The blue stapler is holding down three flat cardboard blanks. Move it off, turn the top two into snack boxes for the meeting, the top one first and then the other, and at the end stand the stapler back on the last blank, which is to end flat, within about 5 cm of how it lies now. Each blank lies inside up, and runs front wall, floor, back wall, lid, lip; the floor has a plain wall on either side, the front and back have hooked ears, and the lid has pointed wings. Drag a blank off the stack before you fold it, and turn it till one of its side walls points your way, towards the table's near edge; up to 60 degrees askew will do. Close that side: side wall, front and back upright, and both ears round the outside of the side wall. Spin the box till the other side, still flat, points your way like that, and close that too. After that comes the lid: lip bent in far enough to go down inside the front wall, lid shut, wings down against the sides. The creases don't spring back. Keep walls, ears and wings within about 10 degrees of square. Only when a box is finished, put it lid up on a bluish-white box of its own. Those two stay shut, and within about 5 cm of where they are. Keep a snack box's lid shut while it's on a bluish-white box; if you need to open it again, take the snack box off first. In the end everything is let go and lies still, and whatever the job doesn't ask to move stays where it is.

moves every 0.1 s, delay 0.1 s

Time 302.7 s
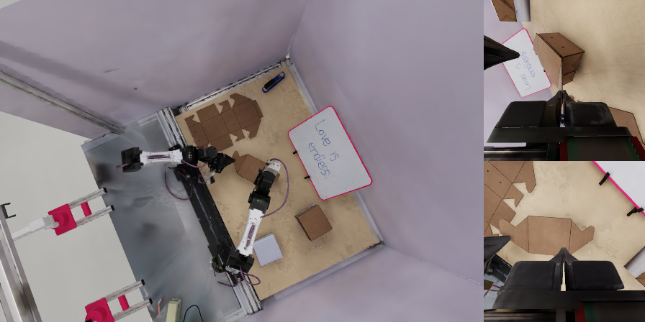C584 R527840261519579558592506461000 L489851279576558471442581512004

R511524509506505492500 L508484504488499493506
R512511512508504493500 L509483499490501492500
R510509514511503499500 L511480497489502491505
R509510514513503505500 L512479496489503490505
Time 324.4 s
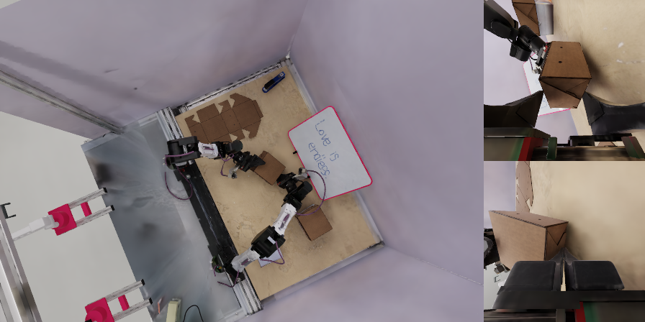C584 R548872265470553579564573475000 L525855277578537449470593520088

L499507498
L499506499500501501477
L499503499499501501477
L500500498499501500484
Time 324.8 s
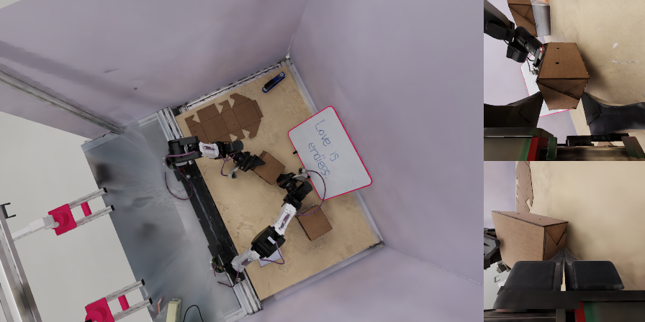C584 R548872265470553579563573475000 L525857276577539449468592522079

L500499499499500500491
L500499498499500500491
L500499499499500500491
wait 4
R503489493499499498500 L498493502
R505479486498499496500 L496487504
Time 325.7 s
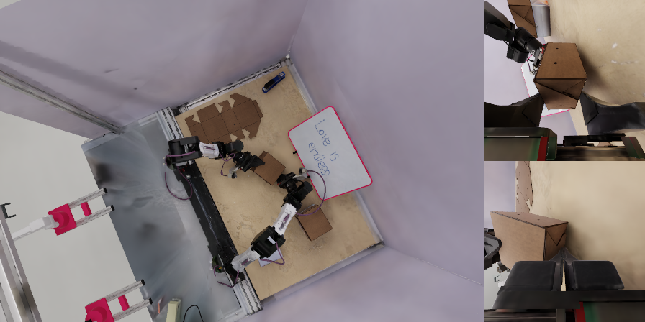C584 R548872265470553580563573475000 L525857276576538448468592522075

R505467478496500494500 L495482503
R505455474496502491500 L494478502
R504452478497502490500 L496479503
R499451477496505489500 L498481501499501498490
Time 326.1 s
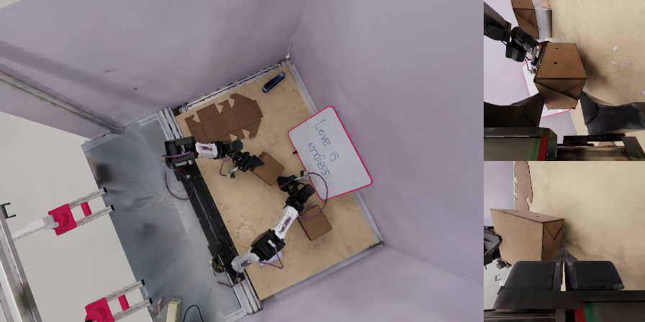C584 R550866260472556578565571473000 L523854275576539447468592521075

R494459475494508489500 L498484498499502497490
R490465471491511490500 L498484495498503497490
R490462471491512489500 L498482492498504496490
R493457472492514488500 L499480489497505495490
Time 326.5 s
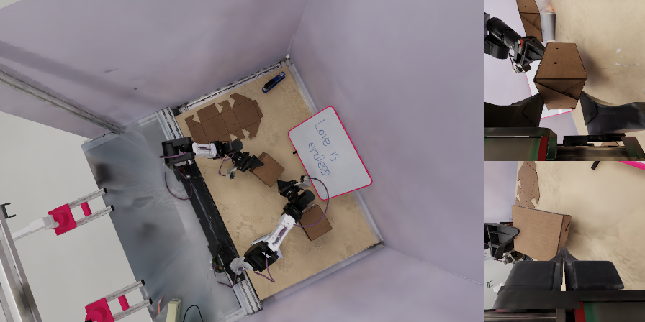C584 R549854255480560578570564468000 L523852274575538445468593521075

R492458472491515488500 L499480486497506494490
R491462470490514489514 L499479482497507494490
R492466468490514490506 L499477479497508492490
R493471465489513491505 L498476477497509492490
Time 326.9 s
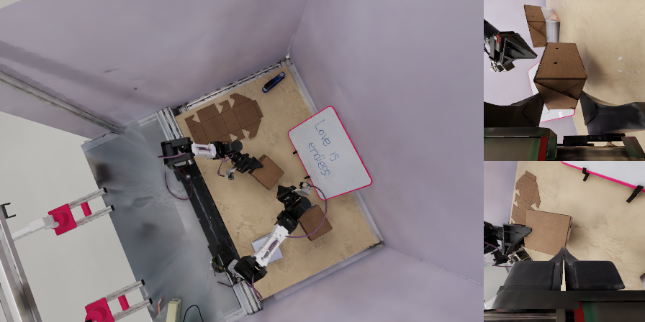C584 R548839248497564577574553458001 L522850271573535441470594519075

R496474460489513492500 L497475473496510491490
R498475458489511492506 L495476468496511491490
R500475456489510492507 L494476464496512491490
R504475454489509492511 L492478460496513492490
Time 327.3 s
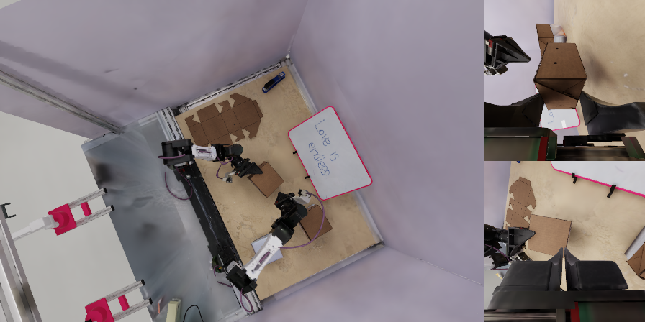C584 R547827238511569571573543447005 L521846262567529431476596517075

R508473453489508491507 L491481459495513493490
R512470453490508490500 L490483459495513493490
R512469452490507489506 L490485459495513494490
R511470452490506489506 L491489461496512495490
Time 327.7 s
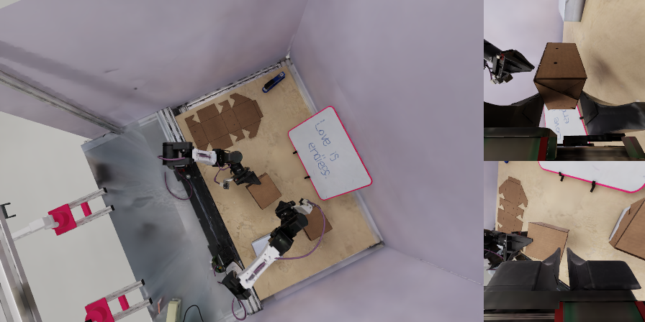C584 R549821229519573566572535440014 L520842250558523422483597516075

R510472451490506490505 L492491461496512496490
R511473451490505490507 L494490464496510496490
R511474450490505491507 L496487466496509495490
R510474451490505491505 L497486468497508495490
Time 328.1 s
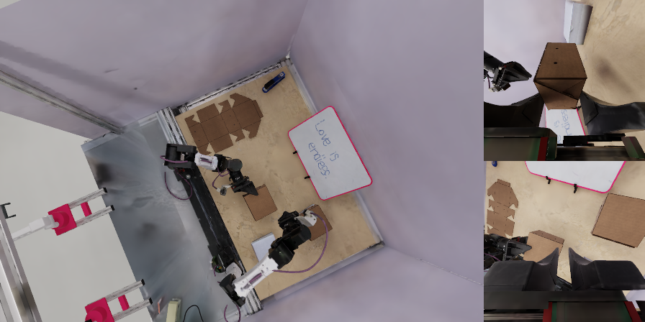C584 R554811215529575559571525434023 L516840235546518413488598514075

R510474451489504491508 L498485469497508495490
R508475453489504491507 L499486470497507496490
R507478456490503491505 L499488473497506496490
R504484463491503493500 L500491480497504497490
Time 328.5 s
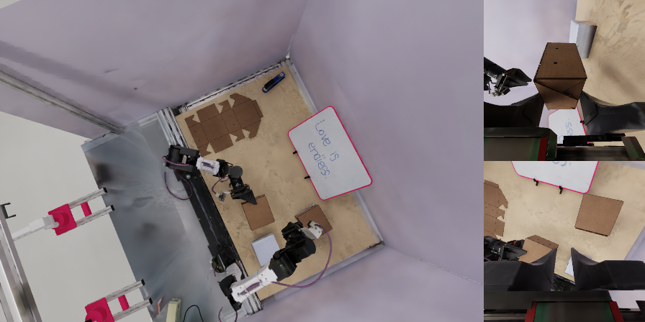C584 R558803203537576553569515430032 L514837224537514408491599512075

R502487468492502494507 L501492485498503497490
R501487473493502495507 L502492488498502498490
R502487476494502495505 L502491489498501497490
R501488479495502495500 L502492490499501497490
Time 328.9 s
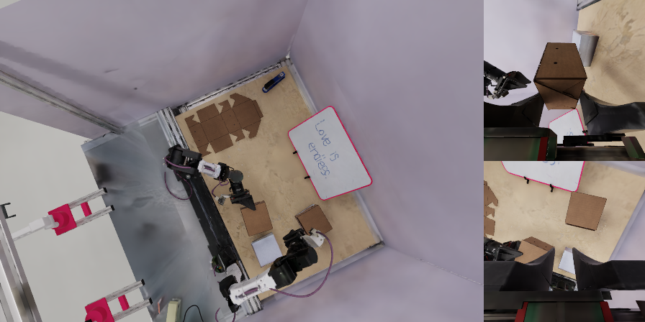C584 R560799196541577549569509428039 L513836219532512406492599510075

R501491481495502496500 L502494492
R501493483495502496500 L503495493499500498490
R501492484495502496500 L503496495
R502493485495503496500 L503497495499499499490
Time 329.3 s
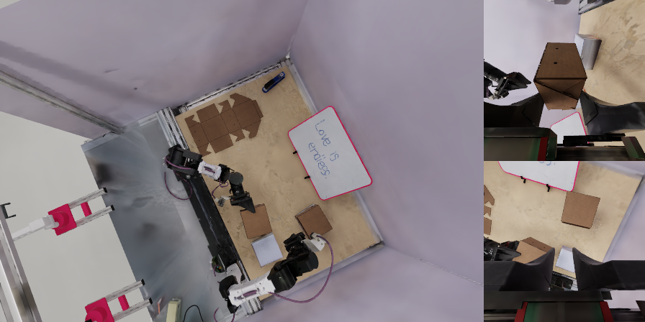C584 R561796193543577548569507428039 L513835216530511405494599510075

R502493485496503496500 L503495494499500498490
R502495487496503497500 L504494497
R501497489496502498500 L505494499499498497490
R501497491497502498500 L504496500500498498490
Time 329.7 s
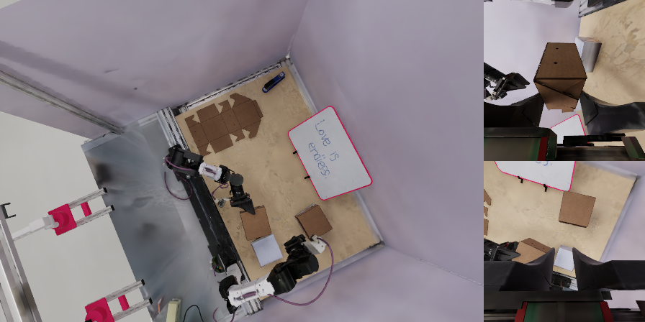C584 R561795190545577546568504427039 L513835214528511405493599509075

R501499492497502498500 L504496501
R501500493497502498500 L504497501
R501500493497502498500 L504497501
R501500494497501498500 L504497501
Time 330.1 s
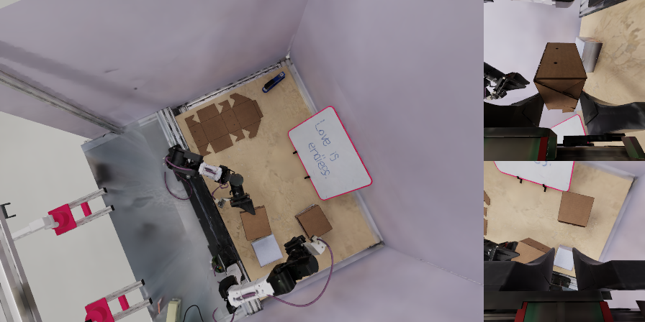C584 R561794189545577545568503427039 L513835214528510405494599509075

R500500496 L504498501
R499500497 L503498501
R498500498 L502499501
R498500499
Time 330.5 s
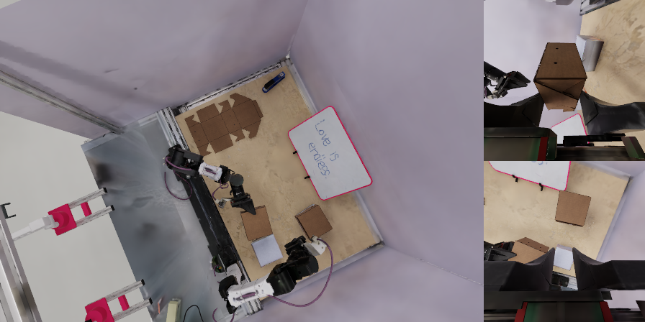C584 R562794188547577543567500426039 L513834214530510405494599509075

hold
R500502501
R500503501
R500502501
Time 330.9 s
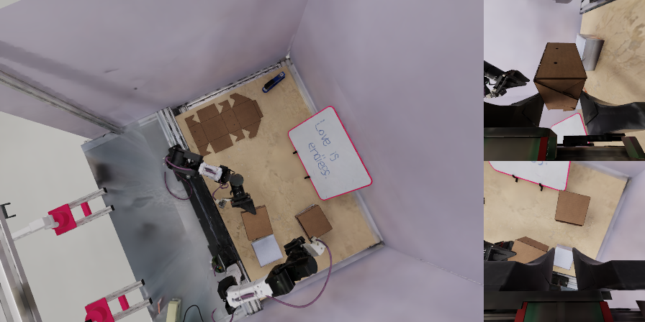C584 R561794188548577543567500426039 L514834214530510405494599509075

R500502501
hold
hold
L505500489500502499490
L511501479
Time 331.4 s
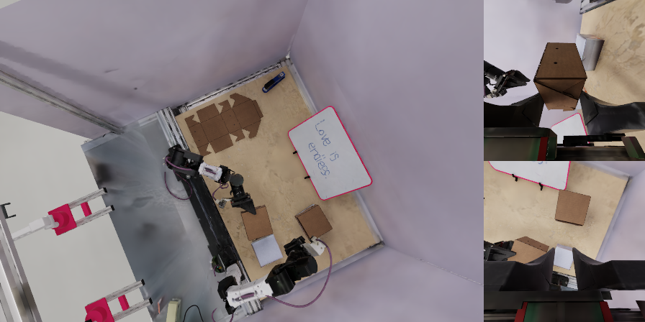C584 R561794188547577543567500426039 L514834214530510405494599509075

L519502467499504499490
L523507463500503501490
L518509474
L518508475500501502490
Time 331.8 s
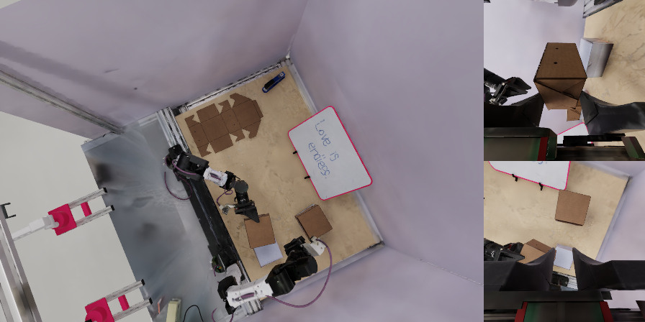C584 R561794188547577543567500426039 L518833205526509404498600508075

L519508472500502503490
L517509477500502503490
L517513476501501504490
L514514475501501505490
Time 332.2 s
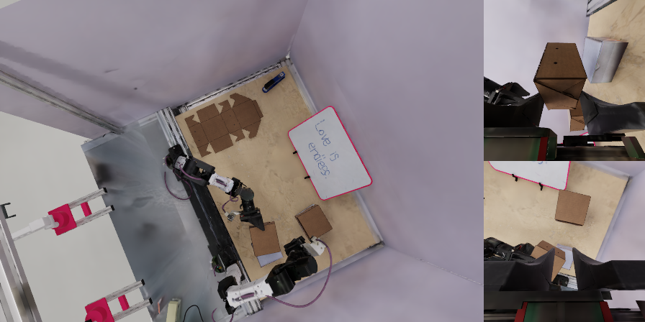C584 R561794188547577543567500426039 L524832195523507403501600508075

L515513474500501504490
L513515475500501504490
L508522481500500505490
L506526485500499505490
